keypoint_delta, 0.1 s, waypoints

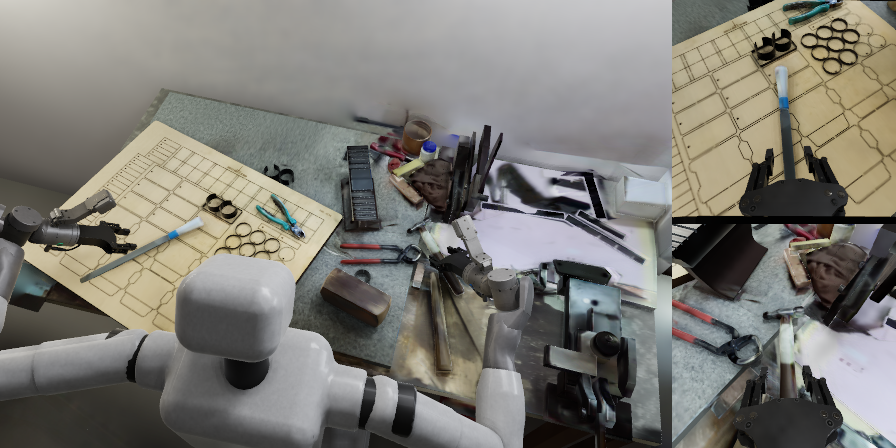R 275 1159 654, -33 63 70, 91 0 42, 48. L -516 1100 663, 57 75 35, 52 0 -85, 43. Camera 1194, 0 84 54, 100 0 0

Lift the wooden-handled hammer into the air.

R502509503504502500496502496 L500500500502500496498500504
